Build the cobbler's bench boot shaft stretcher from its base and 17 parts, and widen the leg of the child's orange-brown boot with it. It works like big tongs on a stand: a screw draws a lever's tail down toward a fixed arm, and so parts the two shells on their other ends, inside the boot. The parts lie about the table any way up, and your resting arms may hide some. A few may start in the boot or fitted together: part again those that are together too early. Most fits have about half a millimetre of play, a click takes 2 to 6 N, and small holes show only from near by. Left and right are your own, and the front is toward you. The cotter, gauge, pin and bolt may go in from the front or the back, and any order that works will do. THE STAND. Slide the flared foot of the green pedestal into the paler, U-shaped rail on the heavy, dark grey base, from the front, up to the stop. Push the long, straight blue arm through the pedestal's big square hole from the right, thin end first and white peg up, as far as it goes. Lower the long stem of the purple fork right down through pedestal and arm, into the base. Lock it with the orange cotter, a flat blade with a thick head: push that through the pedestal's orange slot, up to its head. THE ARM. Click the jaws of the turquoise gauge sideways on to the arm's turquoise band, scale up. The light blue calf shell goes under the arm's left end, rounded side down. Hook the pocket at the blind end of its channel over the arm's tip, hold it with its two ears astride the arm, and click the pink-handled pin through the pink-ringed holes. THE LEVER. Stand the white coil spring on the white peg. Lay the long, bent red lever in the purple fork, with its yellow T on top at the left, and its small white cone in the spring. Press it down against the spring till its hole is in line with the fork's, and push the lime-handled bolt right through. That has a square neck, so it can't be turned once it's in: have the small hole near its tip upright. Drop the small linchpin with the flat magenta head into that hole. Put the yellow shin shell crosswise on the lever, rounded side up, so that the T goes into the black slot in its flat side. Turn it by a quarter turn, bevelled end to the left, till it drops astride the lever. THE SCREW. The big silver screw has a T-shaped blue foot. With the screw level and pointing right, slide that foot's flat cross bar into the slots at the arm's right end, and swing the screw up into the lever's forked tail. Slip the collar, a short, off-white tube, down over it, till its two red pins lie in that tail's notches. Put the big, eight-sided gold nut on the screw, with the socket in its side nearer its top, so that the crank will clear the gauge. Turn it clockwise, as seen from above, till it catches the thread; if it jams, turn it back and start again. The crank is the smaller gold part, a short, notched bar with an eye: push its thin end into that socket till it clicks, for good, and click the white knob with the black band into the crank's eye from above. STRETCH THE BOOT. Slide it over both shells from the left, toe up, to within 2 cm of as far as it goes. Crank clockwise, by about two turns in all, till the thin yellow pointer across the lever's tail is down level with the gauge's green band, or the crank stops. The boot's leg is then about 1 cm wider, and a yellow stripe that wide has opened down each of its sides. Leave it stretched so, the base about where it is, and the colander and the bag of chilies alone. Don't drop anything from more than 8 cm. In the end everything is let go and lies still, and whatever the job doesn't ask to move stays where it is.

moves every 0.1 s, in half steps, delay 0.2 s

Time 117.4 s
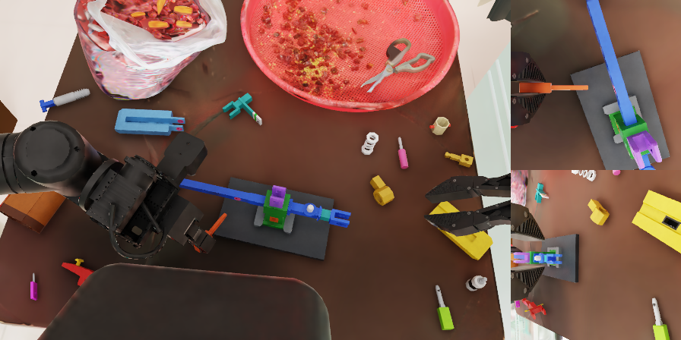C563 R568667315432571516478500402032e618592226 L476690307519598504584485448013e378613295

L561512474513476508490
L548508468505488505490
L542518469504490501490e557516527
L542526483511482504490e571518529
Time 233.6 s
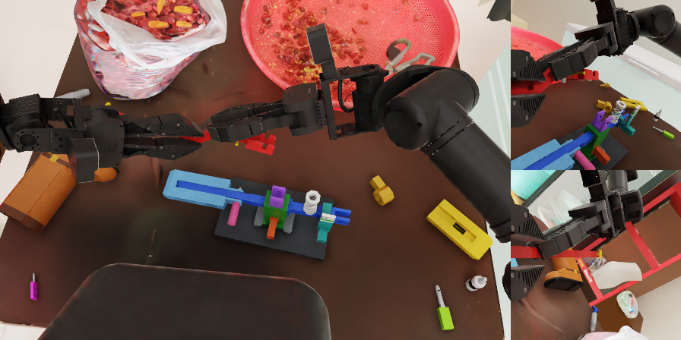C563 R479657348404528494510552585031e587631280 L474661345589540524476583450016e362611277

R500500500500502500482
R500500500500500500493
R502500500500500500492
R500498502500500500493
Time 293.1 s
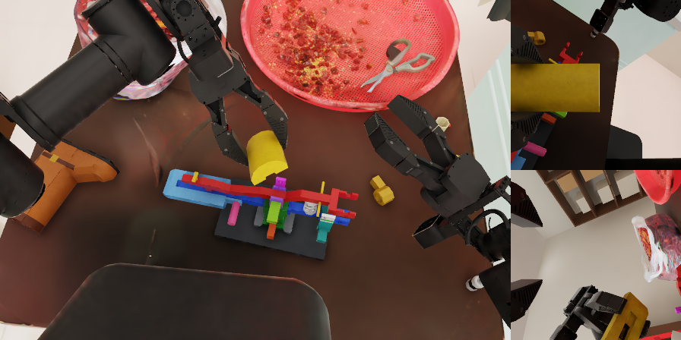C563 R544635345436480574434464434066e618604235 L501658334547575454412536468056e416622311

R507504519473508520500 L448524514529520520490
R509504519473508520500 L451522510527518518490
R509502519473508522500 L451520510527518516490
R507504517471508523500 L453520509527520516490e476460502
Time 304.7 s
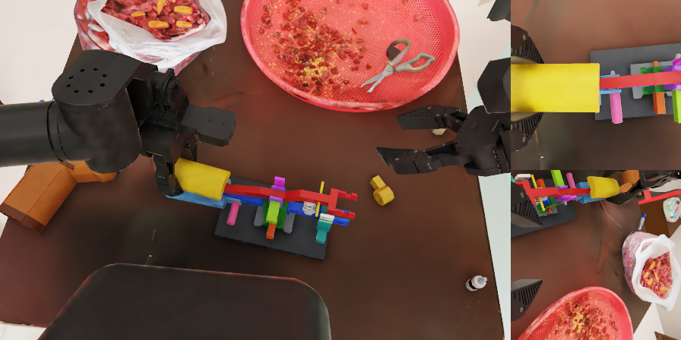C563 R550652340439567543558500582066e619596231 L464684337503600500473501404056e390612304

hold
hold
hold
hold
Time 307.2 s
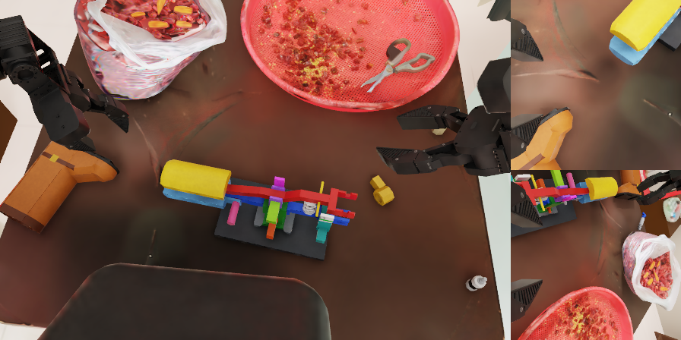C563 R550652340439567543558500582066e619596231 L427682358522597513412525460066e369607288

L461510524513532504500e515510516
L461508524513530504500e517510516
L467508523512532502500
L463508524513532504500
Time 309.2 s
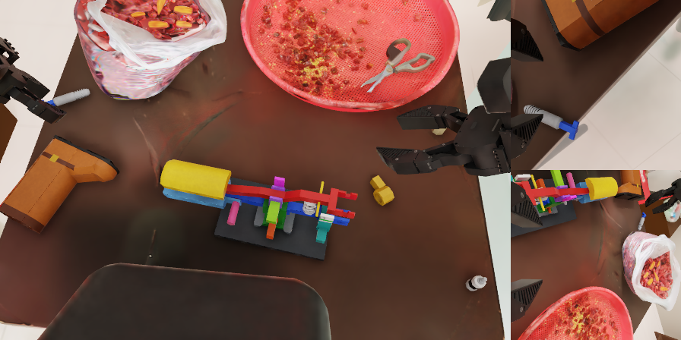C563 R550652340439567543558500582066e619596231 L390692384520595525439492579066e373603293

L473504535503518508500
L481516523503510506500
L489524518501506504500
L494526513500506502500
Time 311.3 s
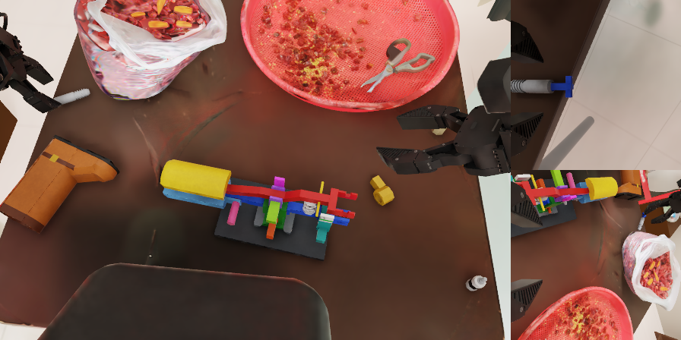C563 R550652340439567543558500582066e619596231 L384702397518595525461484591058e383609300

L503508504
L503510506
L505512505
L505512505
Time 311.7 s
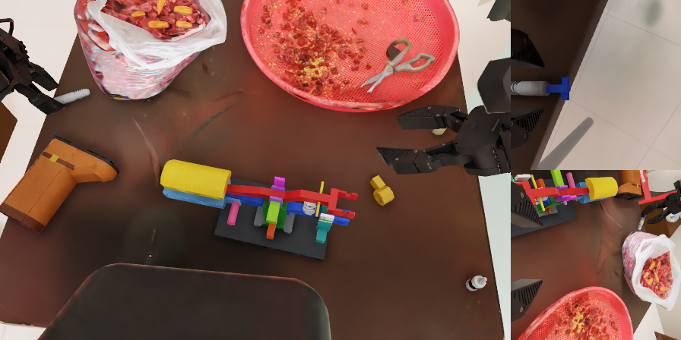C563 R550652340439567543558500582066e619596231 L384705398517595524461484591051e385611301

L505510505
L503508506
L503504504
hold
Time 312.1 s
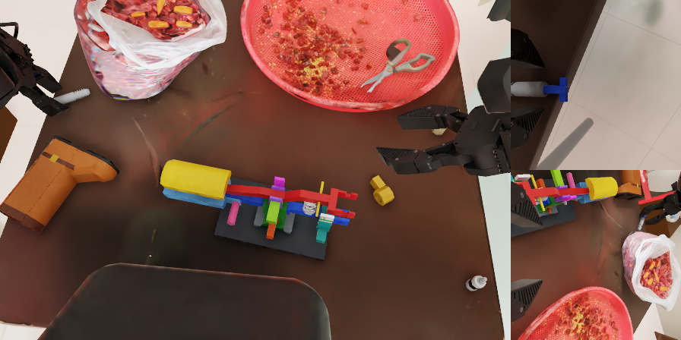C563 R550652340439567543558500582066e619596231 L385707398517595524461484591051e387613302

hold
hold
L502498502500500498460
L500498502500500498460
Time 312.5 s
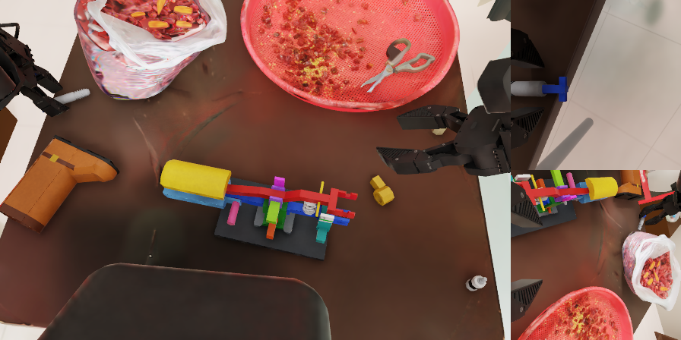C563 R550652340439567543558500582066e619596231 L385708398517595525461484591051e388613302

L500498502500500500469
L502500500500500500487
L502500500500502500490
L500500500500502500490
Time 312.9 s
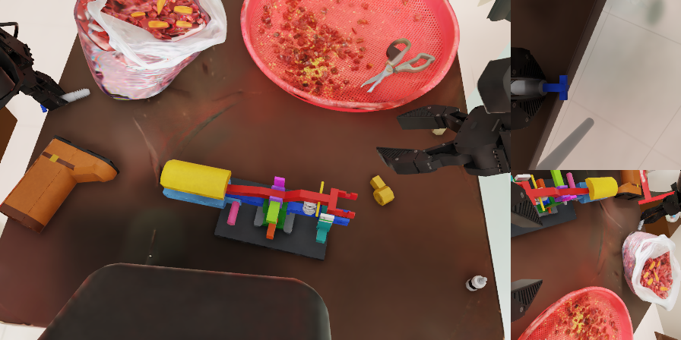C563 R550652340439567543558500582066e619596231 L385707399518595525460484590020e388613302

L498500498500500500490
L496500499
hold
hold
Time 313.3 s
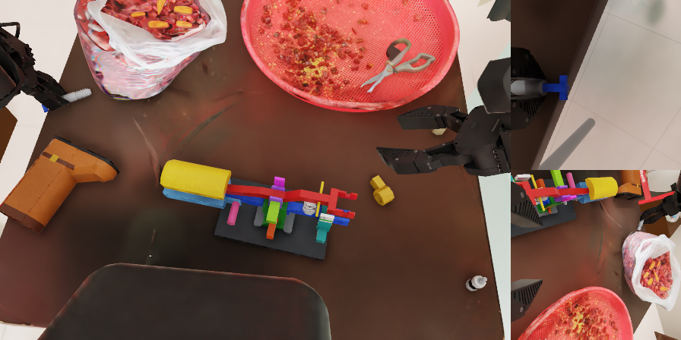C563 R550652340439567543558500582066e619596231 L386707399518595525461484591020e387613302

R462476504509496503472 L507458495502502500490
R424450508517494503472 L517416491504504499490
R419458515521492505478 L543420491510512498490
R435476524523490504491 L566450482512518496490
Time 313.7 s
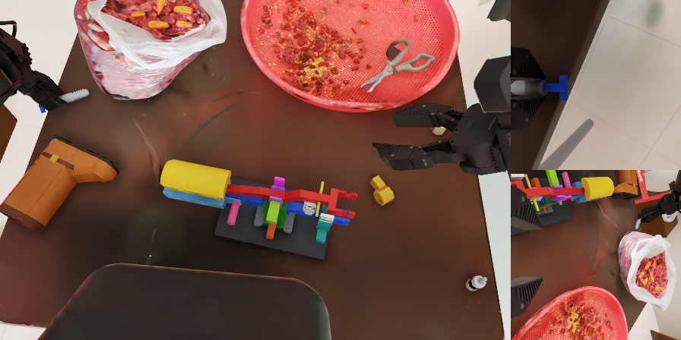C563 R546649341439565545557497582053e618596232 L385703397518595524461484591020e384611300

R445494525519492505500 L570466471510518496490
R456510529517492507500 L567466473510516496490
R467524538520492509500 L571466473510518496490
R476534540518496509500 L568466471512518496490
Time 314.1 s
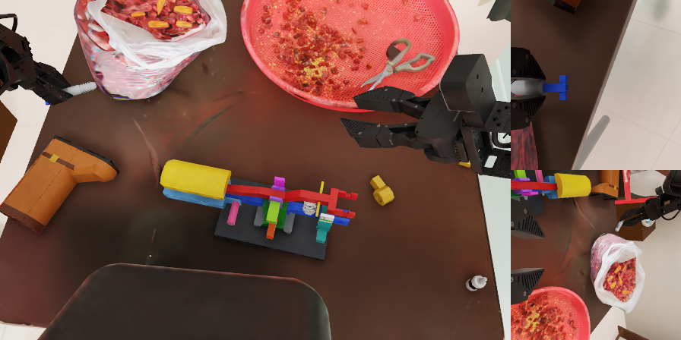C563 R533643347433554552553485584038e618597237 L396693393522593529470478593020e374604293

R485528521507498507500 L542478485508510499490
R488520500509498507500 L542478485506510499490
R485512494516498512500 L555470479510514498490
R482520489516496514500 L567466473512516496490
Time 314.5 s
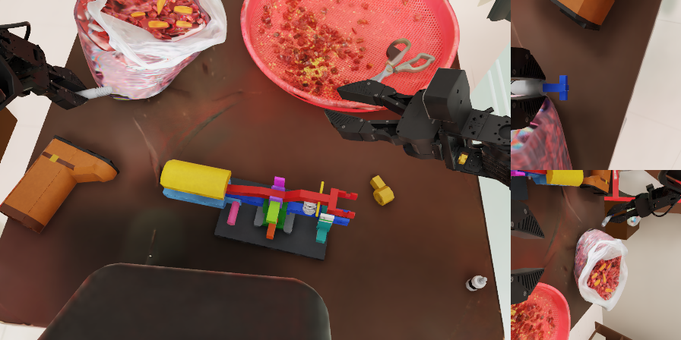C563 R529647353429544555552479583038e617599242 L405689388526591532477474594020e370602289

R491518493507498507500 L542478485508510497490
R491508469505500507500 L542476485508510497490
R488490447512502512500 L553470477510514498490
R485494431512500514500 L567464473512518496490
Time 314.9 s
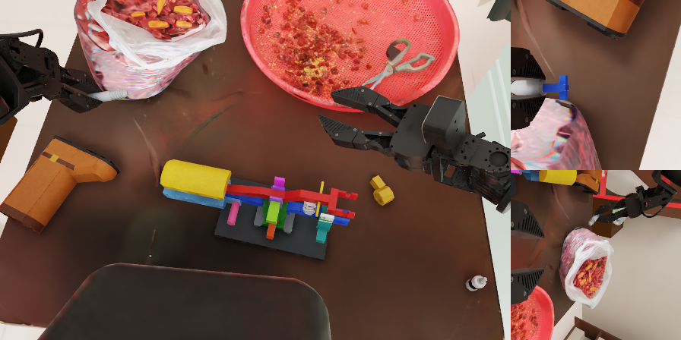C563 R526647351425531559552473581038e617602241 L416684383530589534485469594020e367601285

R489502457506500509500 L542476485508510497490
R493500457505500507500 L540476486508510499490
R490486439510500511500 L553470477512514498490
R489488427508502513500 L566464471512516496490e492506489
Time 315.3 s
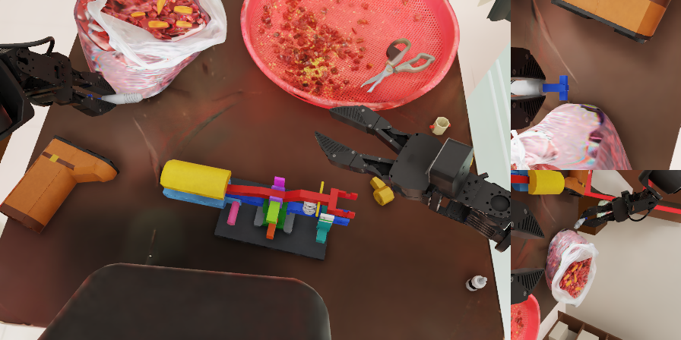C563 R524645341424520561555470578038e618602235 L425680379535586537493464593020e365601283

R493496457503502508500 L540478484508510497490
R482500476503500506500 L544480483508510497490
R469492483505502507500 L553474475510512498490
R456494477506500509500 L568466469512518496490
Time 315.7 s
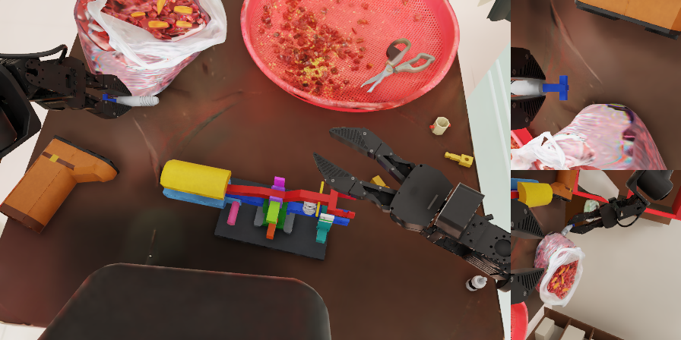C563 R522642331423512563558469576038e618601230 L435675374539583539500458591020e364601281

R471496484503498506500 L540474484508510497490
R489502492 L538476484508510499490
R497502496 L553470479510514498490
L566466471512516496490
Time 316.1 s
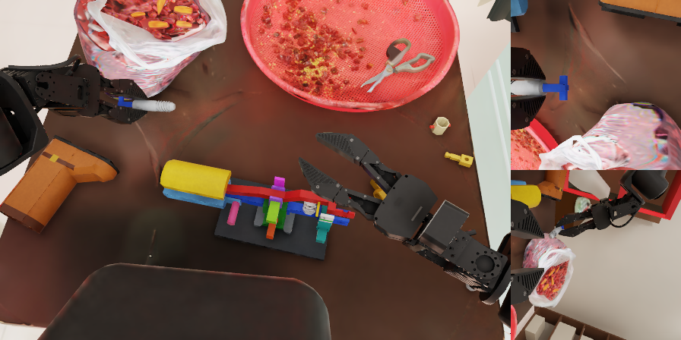C563 R517641329423506564559469574038e618602232 L444671369543581540507453588020e363601281

L542476483508510497490
L544476481508510499490
L557468477510514498490
L572464468512518496490
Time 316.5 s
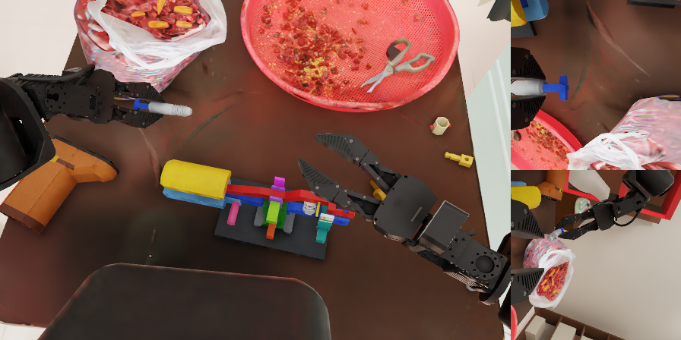C563 R517641328423506564559469575038e618602232 L453667365548578541513448585020e364600281

L542476483508510497490
L542476481508512499490
L555470477512514498490
L570464469512518496490e513508516
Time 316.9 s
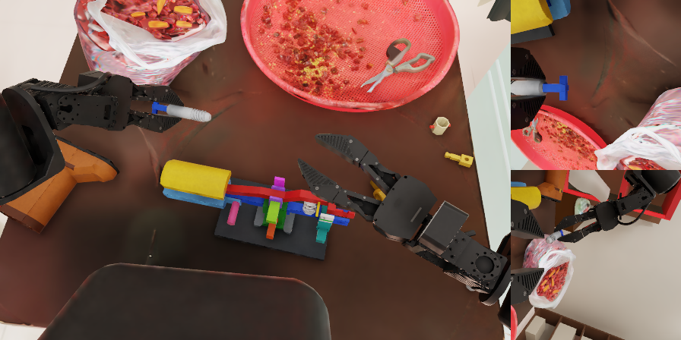C563 R517641328423506564559469575038e618602232 L463662360552575540519444580020e365600283

L542478481508512497490e507508509
L542480481508510497490
L554474473510512498490
L569466465512518498490
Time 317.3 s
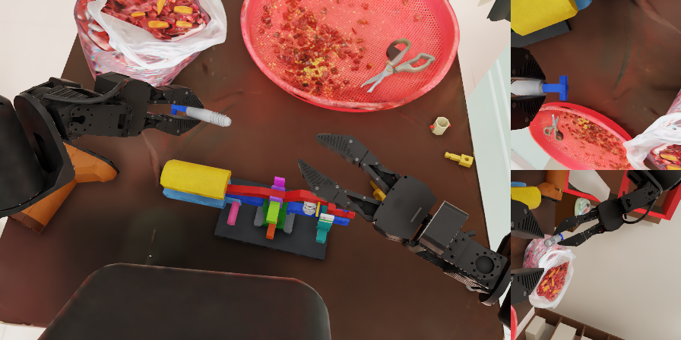C563 R517641328423506564559469575038e618602232 L472657356557572540525438575020e367600285

L542476481508512497490
L540476482508510497490
L553470477510512496490
L564466470512516496490
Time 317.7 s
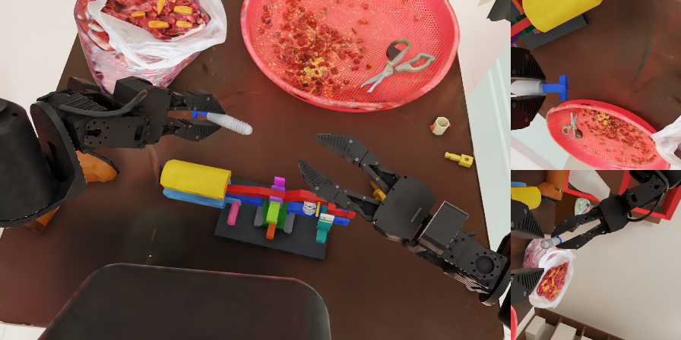C563 R517641328423506564559469575038e618602232 L482653351561569539530434569020e369600289

L542476481508510499490
L534480483506508499490
L534478485506510499490
L534480485508510497490
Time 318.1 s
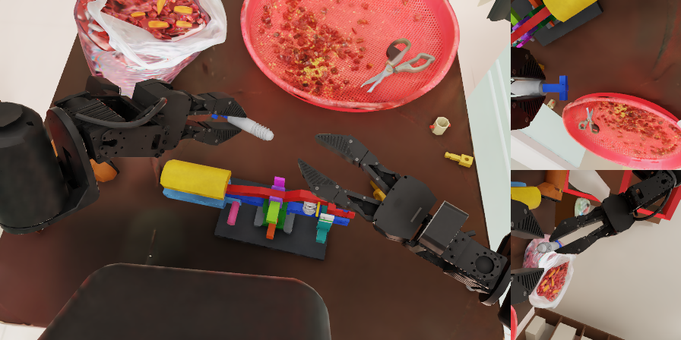C563 R517641328423506564559469575038e618602232 L491649347565566538535430563020e373599292

L526482488506506497490
L522488486504506499490
L520488489504506499490
L517488491
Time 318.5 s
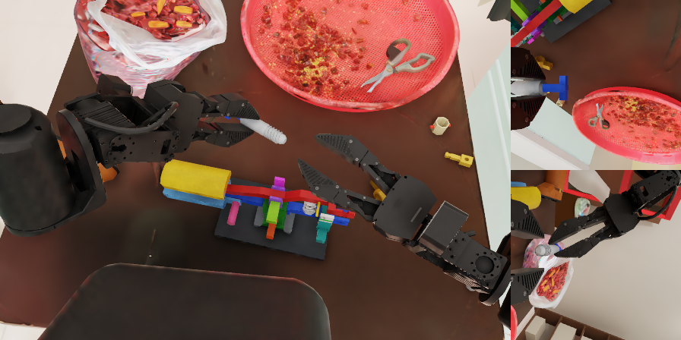C563 R517641328423506564559469575038e618602232 L496647344567565537537428559020e375598294

L517488491504504497490
L517488493504504497490
L515490494504504499490e507486507
L513490494e507484505
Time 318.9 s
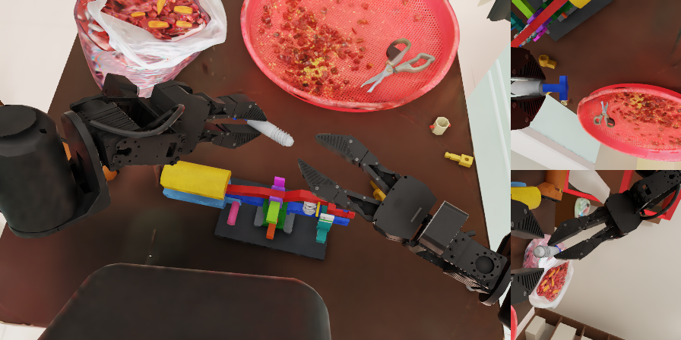C563 R517641328423506564559469575038e618602232 L499645343568564536538427557020e376597296

L508492497
L506496497
L506498497
L506496497
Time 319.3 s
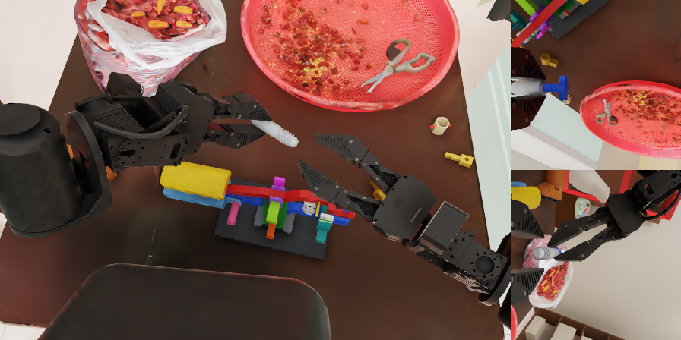C563 R517641328423506564559469575038e618602232 L500644342568563536538426556020e377596297

L504496497
L504496497
L504496497
L502498498
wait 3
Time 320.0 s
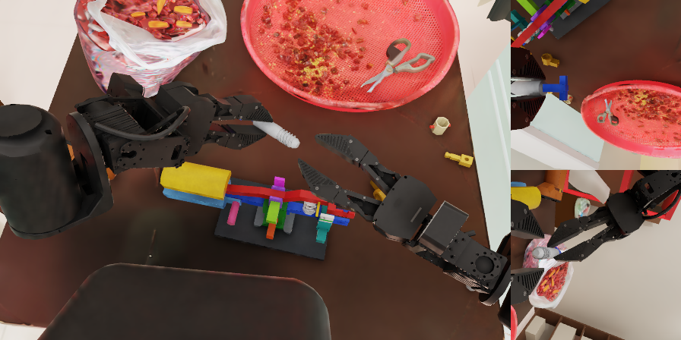C563 R517641328423506564559469575038e618602232 L501644342569563536539426555020e378596297

R487502510
R475504520
R482500515
R486498514
R485502519
R482500517
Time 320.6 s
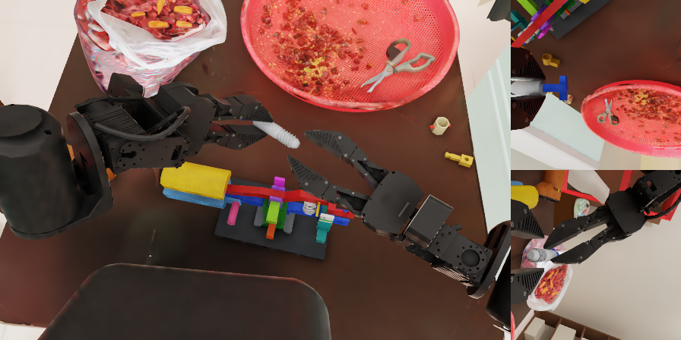C563 R513642331423506563559470575038e618604236 L501644342569563536539426555020e377596297

R492500511
R494498511
R494500513
R492498511
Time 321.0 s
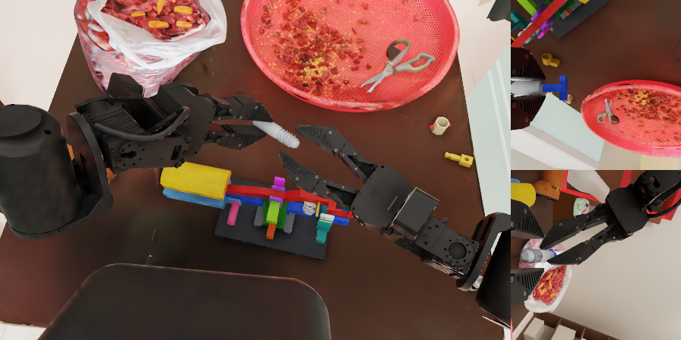C563 R510642333423506563559470575038e617606240 L501644342569563536539426555020e377596297

R494500511
R494500513
R494500513
R497498509
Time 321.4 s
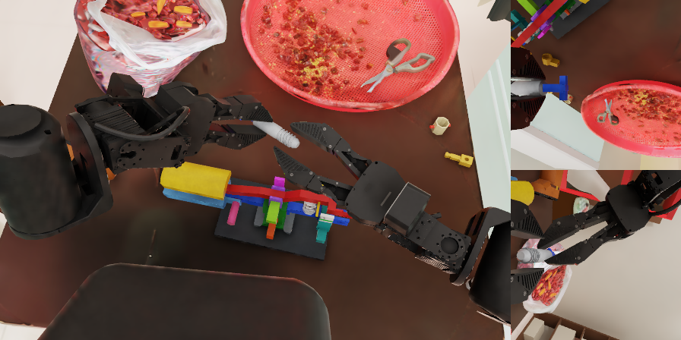C563 R508642334423506563559470575038e617606242 L501644342569563536539426555020e377596297

R501498504
R503500504
R503500504
R503500504
R503500504
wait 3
R500498500500500500471
R500498500500500500471
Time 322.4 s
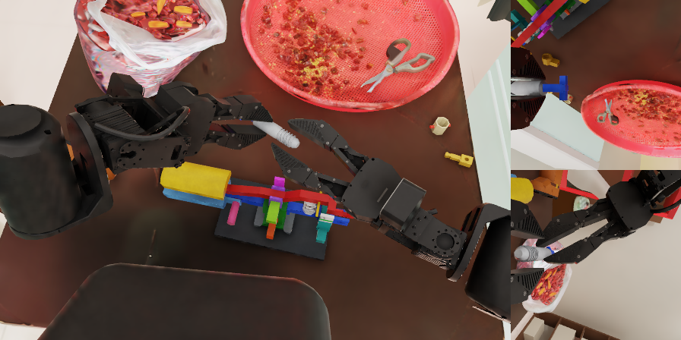C563 R507642336423506564559469575038e616607243 L501644342569563536539426555020e377596297

R500500500500500500479
R500500500500500500489
R500500500500500500489
R500500500500500500489
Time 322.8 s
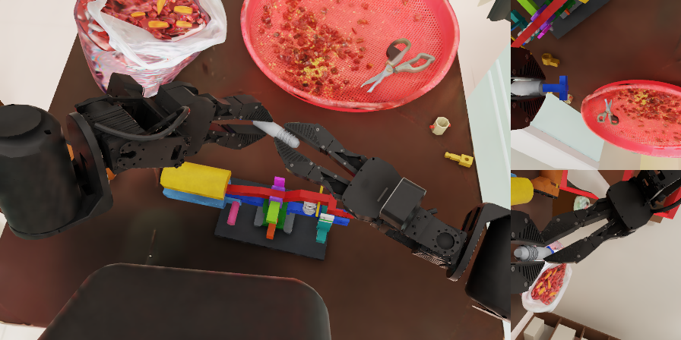C563 R507642336423506564559469575020e616607243 L501644342569563536539426555020e377596297

L500500500500502500514
L500500500500502500512
R529500502494496503490 L476484492498498498509
R559498503489494506490 L453470483493496497500
R578500510489496506490 L448458480495498497500
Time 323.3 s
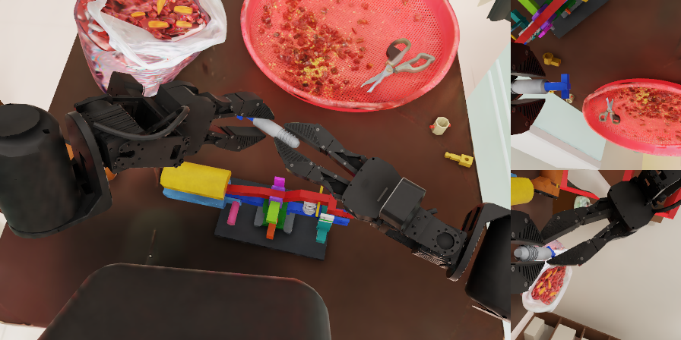C563 R508642335422507562558471576020e616606243 L500643341569563536539426555029e376596295

R576500508489496506490 L456476493491494493500
R576500508489496506490 L464496506484488490500
R574500507489496506490 L467508511480486491500
R574506509489496506490 L468510515480486491500
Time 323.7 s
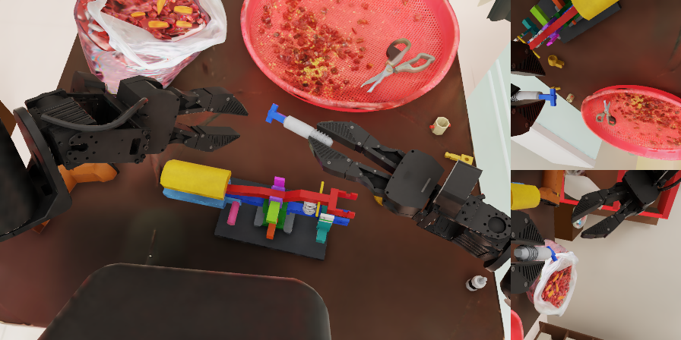C563 R522642336419508558555481581020e618603236 L490638339570563535533429562030e368595287

R574512509489494508490 L470510517480486491500
R572516507489494506490 L472512517480488491500
R568530506487496506490 L476510514482488491500
R564538506487494506490 L478512512480486491500
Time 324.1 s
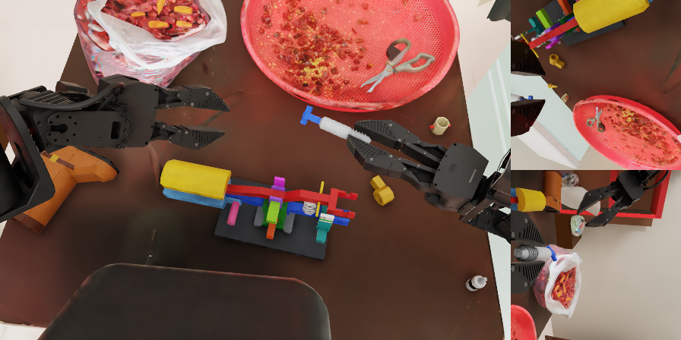C563 R536644337415509552552491585020e618602233 L484640341571563532522437575030e365597282

R559544505485494506490 L480510511480486491500
R554548506485494506490 L482508513480486491500
R549554502487494506490 L483508511480486491500
R545556503487494506490 L483506509481486493500
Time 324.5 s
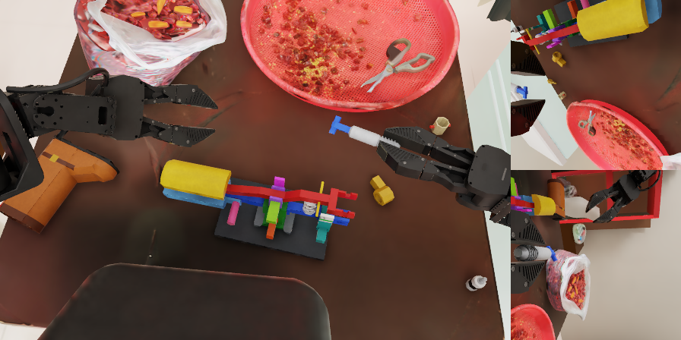C563 R549651338412509547547503588020e618604235 L480643343572563530510448585030e363598280

R543562501487494506490 L485506508481486493500
R539566502487494506490 L487504508480486491500
R535568501487494506490 L487506508480488491500
R534566497487492506490e484548527 L485506508481486493500
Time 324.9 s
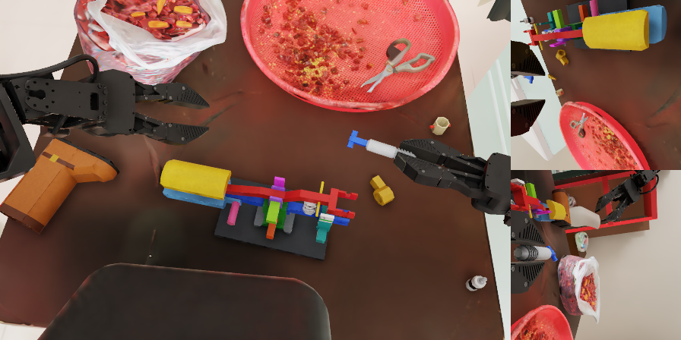C563 R558662338410509542543514589020e616609242 L477644344573563528499461592030e363598280

R533568493485492506490e479552523 L487506508481486493500
R538566494485496506490 L489504508481486493500
R531564479483492507490 L491506506481486493500
R527558467483492509490 L491506506481486493500
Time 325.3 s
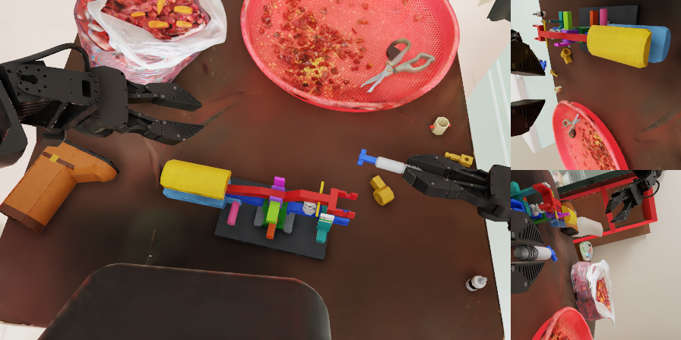C563 R565675337407508535536525590020e612618248 L474645345573563526488475596030e363598279

R527556465483492509490 L491506506481488493500
R514540449483492507490 L493504505481488493500
R502520435485494506490 L493504505479486493500
R501510427485492506490 L493504505481486493500
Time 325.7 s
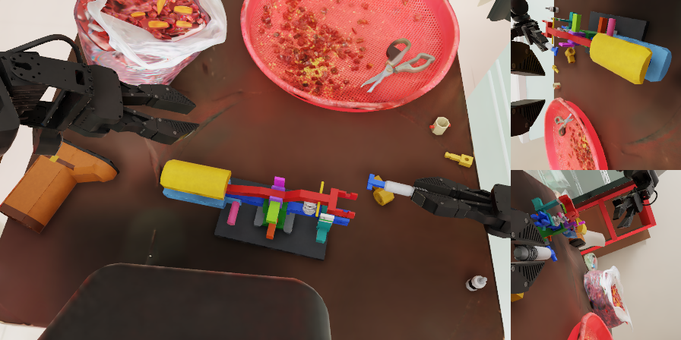C563 R570685330404505529528537588020e609625252 L472647345574563524477490597030e363598280

R480508438487494506490 L491504507481486493500
R465504455491496506490 L491506506479486493500
R462500463493494505490 L493504507481488495500e505512507
R480500479 L497502505489492498500e503512506
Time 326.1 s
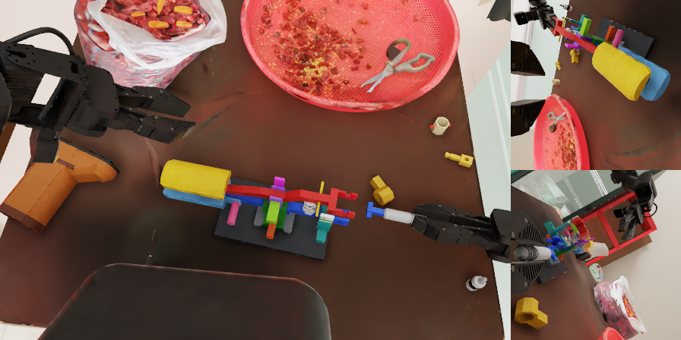C563 R568687318403504524523547585020e611623248 L471648346575563522467507594030e363598281

R494500491e502500488 L497502505485488494500
L492506503474482492500
L487508508470480492500
L487508508470480492500
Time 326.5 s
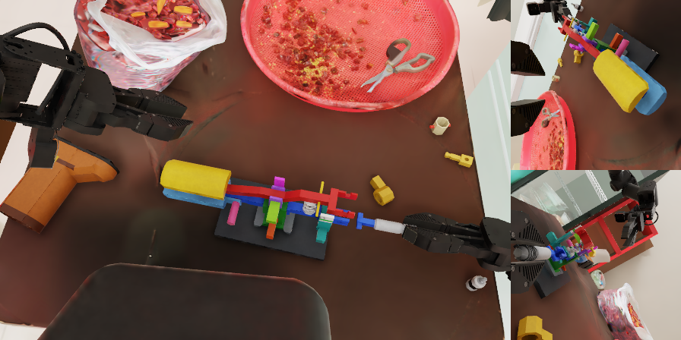C563 R564687315402503522520549585020e612622245 L469648346575563520459520589030e364599282

L487510506468478493500
L489510506468478493500
L489510508471478494500
L487510506471478494500
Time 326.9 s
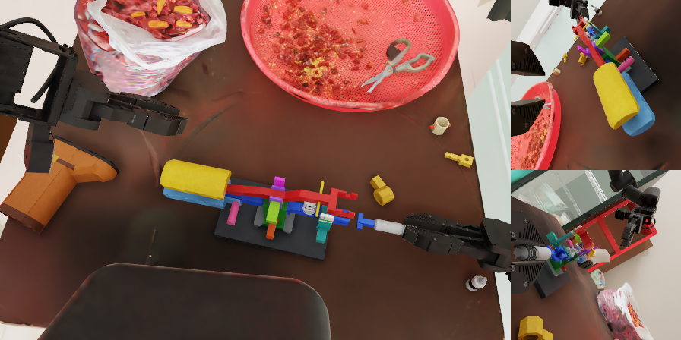C563 R564687314402503522520549585020e612622245 L467649346576563517450539577030e365599283

L487510506469478495500
L487512506469476495500
L489512506471476494500
L487510506471476494500
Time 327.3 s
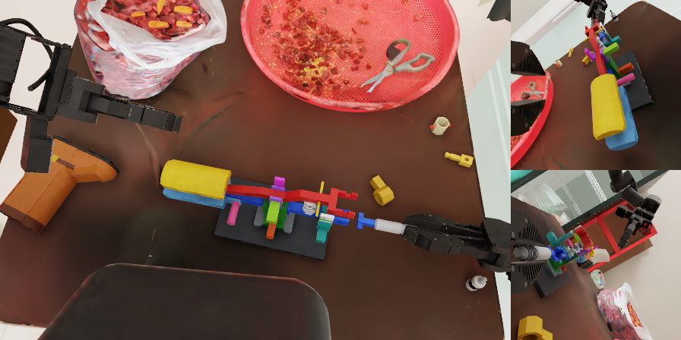C563 R564687315402503522520549585020e612622245 L465651346576564515440559555030e366600285

L489510508483486497500
L495508507496494501500
L499504504
hold
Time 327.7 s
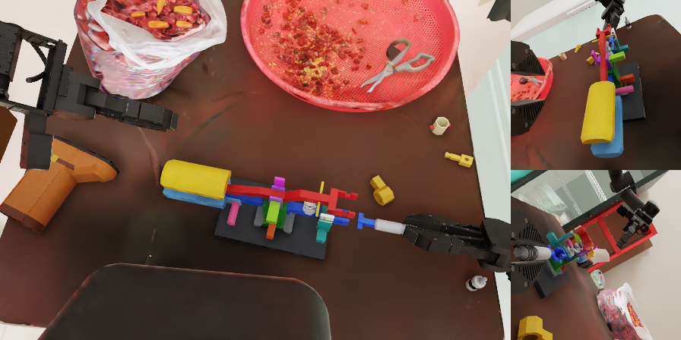C563 R564687314402503522520549585020e612622245 L463652347576564514436567538030e366601285

hold
hold
L494504503488490498500
L490506502475480496500
L486510504471476496500
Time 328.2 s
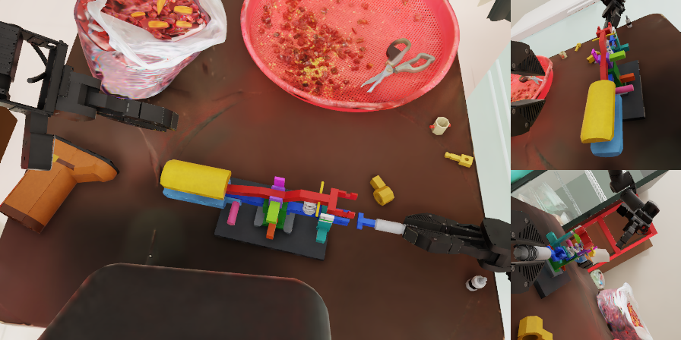C563 R564687314402503522520549585020e612622245 L463652347576564514436568535030e366601285

L486510504471476496500
L486512502471476496500
L486512500469476497500
L486512500469476497500
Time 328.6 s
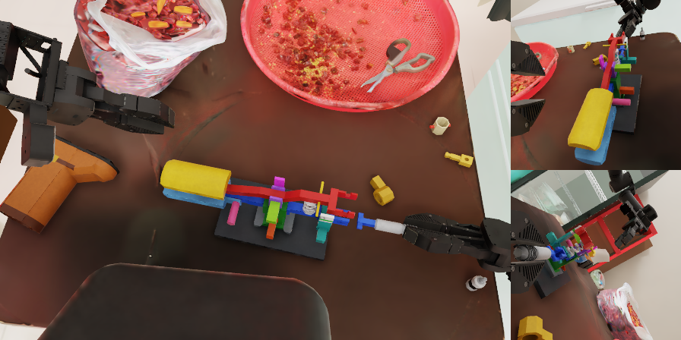C563 R564687314402503522520549585020e612622245 L461653347576564513435575509030e366602284

L486512502471474496500
L486514500473474498500
L487514496473476498500
L489512496471476496500
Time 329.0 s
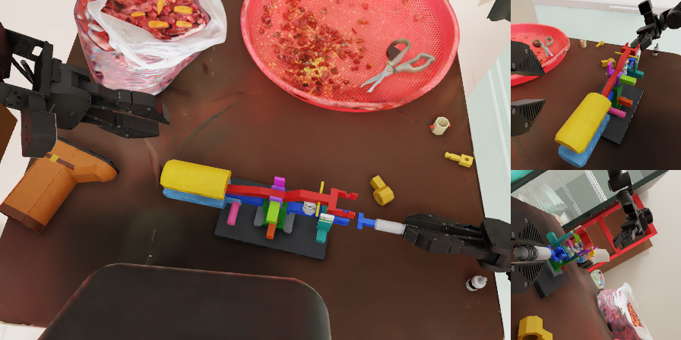C563 R564687314402503522520549585020e612622245 L459654348575565514438576481030e364603282

L488512498471476496500
L488512498473474496500
L489510498473474496500
L489510494473474496500
